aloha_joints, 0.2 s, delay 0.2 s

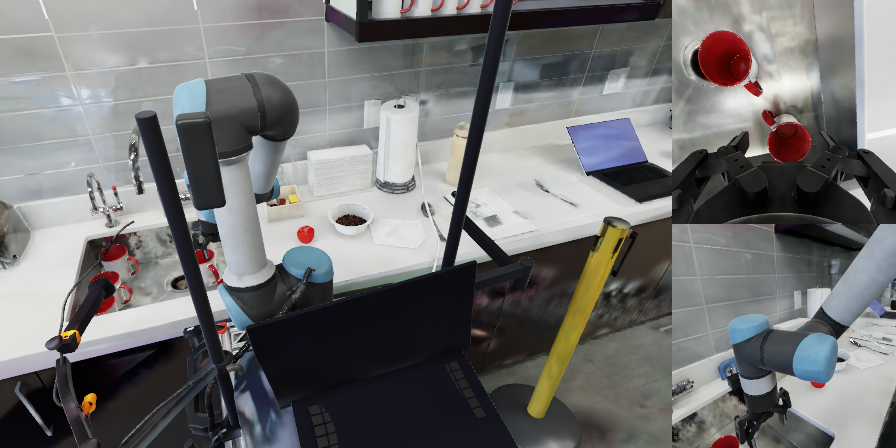R joints -166 -80 136 -145 -94 21, 350 207 27, 0 -8 -100, -12 -99 7, 85. Camera -750 141 885, 78 -22 -58, -27 -96 0
[-2.896, -1.402, 2.370, -2.523, -1.644, 0.366, 1.00]

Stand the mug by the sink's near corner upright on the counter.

[-2.756, -1.265, 2.453, -2.721, -1.662, 0.379, 1.00]
